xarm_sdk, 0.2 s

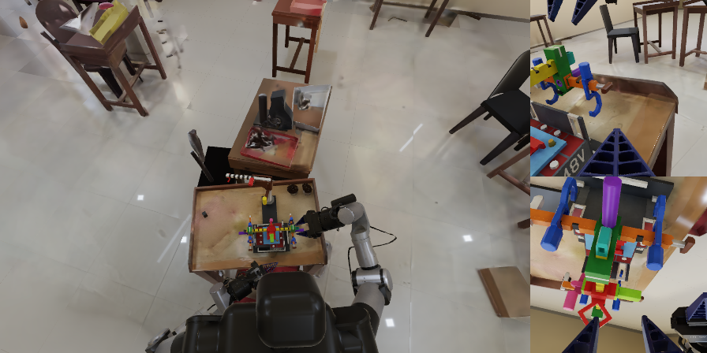R 404 -124 213, 5 64 -76, -98 -13 -18, 36. L 271 -20 138, 50 -86 -9, -86 -50 -10, 0. Camera 51 19 1338, 50 -1 -87, -4 -100 -2
right.set_servo_cartesian([404.2, -124.1, 213.2, -167.1, 38.3, -74.2])
right.set_gripper_position(293)
left.set_servo_cartesian([270.8, -19.6, 137.7, -130.1, -82.4, -109.8])
left.set_gripper_position(0)

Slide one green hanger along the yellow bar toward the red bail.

right.set_servo_cartesian([416.1, -134.5, 209.5, -174.5, 41.7, -83.0])
right.set_gripper_position(296)
left.set_servo_cartesian([270.8, -19.6, 137.5, -129.2, -82.4, -110.7])
